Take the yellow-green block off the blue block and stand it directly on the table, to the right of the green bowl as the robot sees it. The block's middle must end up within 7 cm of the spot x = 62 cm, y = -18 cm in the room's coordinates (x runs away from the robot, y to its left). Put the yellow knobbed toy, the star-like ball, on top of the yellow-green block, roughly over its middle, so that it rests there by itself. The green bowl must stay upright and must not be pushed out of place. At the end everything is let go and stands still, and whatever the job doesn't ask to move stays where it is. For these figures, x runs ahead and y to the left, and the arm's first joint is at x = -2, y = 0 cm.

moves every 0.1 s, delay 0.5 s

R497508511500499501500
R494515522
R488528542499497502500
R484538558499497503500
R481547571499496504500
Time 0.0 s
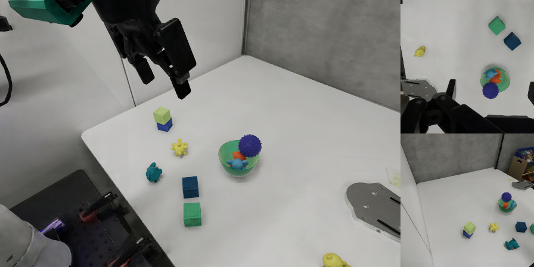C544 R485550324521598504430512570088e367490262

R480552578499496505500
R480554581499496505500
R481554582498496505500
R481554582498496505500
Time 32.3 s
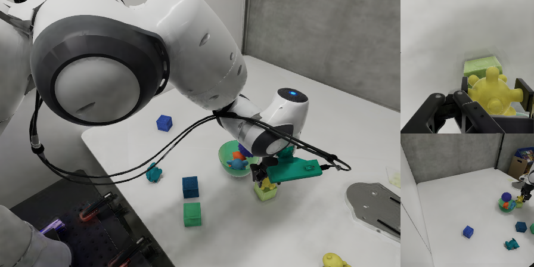C544 R549663357499600500401499486061e468524313

hold
hold
hold
hold
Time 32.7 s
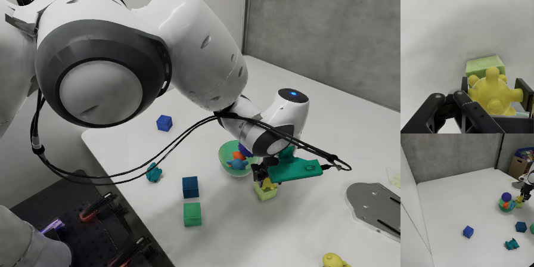C544 R549663357500600500401500486061e468525313

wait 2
R499499499500500500527
R499499499500500500527
R499499499500501500527
R499498499500501500520
R499491500500501500510
R498483500
R498468500
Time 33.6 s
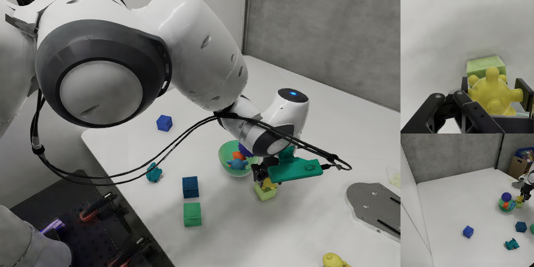C544 R549663357500600500401500486065e468525313

R497454500
R494445499
R491441499
R488450499
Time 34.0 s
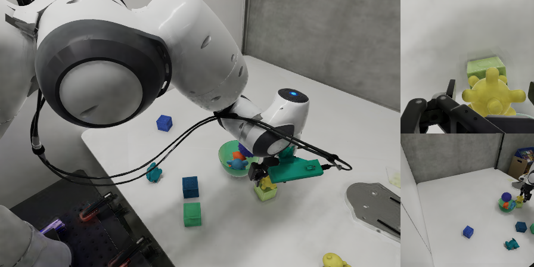C544 R550663357500600500401500486088e468524313

R486460500
R485476500501501503500
R486487500502501503500
R487494501502501503500
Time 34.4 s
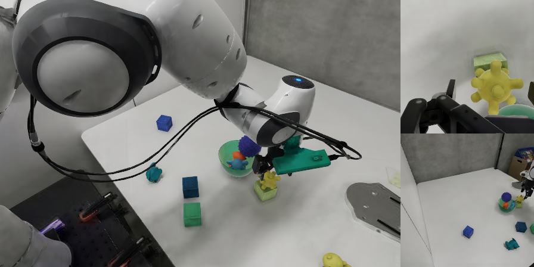C544 R552653357502600499401502486088e466520312

R488496501502501503500
R489496501502501503500
R490495502502501503500
R491494501502501503500
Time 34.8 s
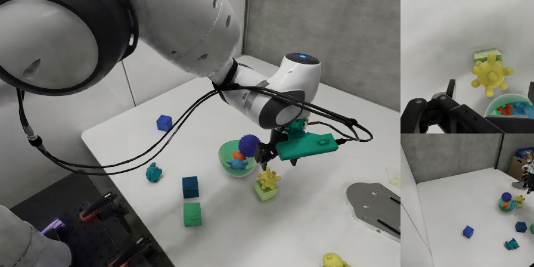C544 R552642357503600498401502485088e462513311

R493495501
R496496500
R498499500
hold
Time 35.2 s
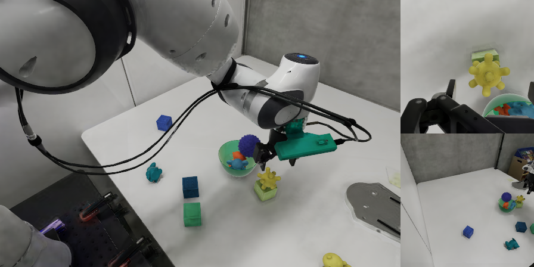C544 R551642356502600498401501485088e461513311

hold
hold
hold
hold
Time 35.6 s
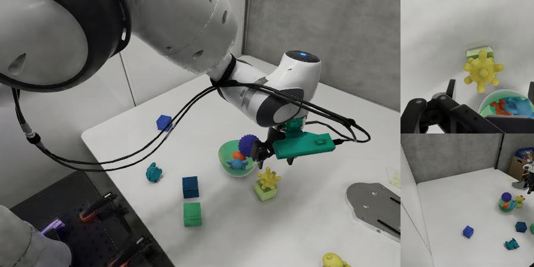C544 R549640357500600500401500487088e461511310

hold
R502501500
R502501500
R502501500
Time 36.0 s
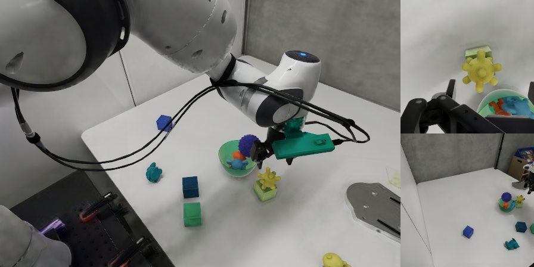C544 R549640357499600500401499487088e461511310

hold
hold
hold
hold
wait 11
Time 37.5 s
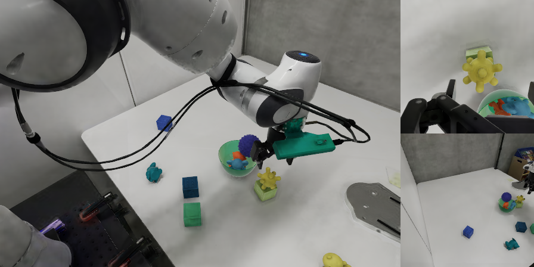C544 R549640357499600500401499486088e461511310

hold
hold
hold
hold
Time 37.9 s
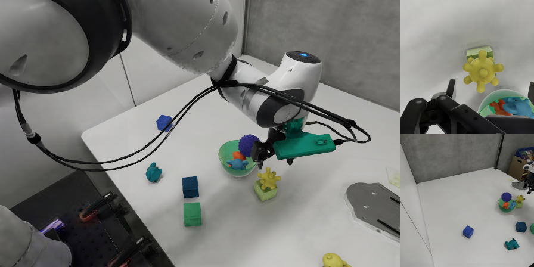C544 R549641357499600500401499486088e461512310

done
